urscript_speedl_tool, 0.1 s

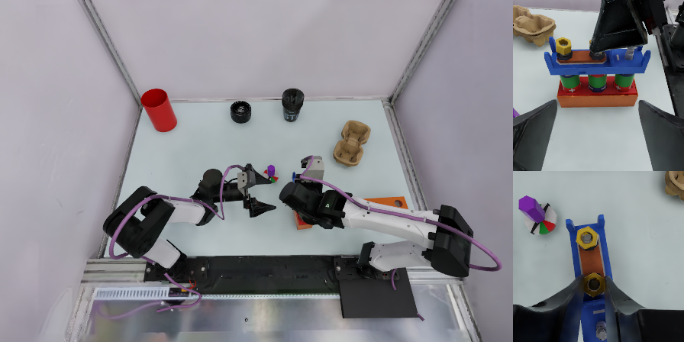R 142 813 407, 4 54 84, 100 -3 -3, 22. L 29 817 394, 99 4 11, 11 -1 -99, 87. Camera 969, -1 86 51, 100 2 0

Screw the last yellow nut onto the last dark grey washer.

speedl(in_tool([0.003, 0.001, -0.003, -0.01, -0.05, -0.01]), a=5) # right
rq_move(223) # right
speedl(in_tool([0.000, 0.000, 0.000, 0.00, 0.00, 0.00]), a=5) # left
rq_move(1) # left
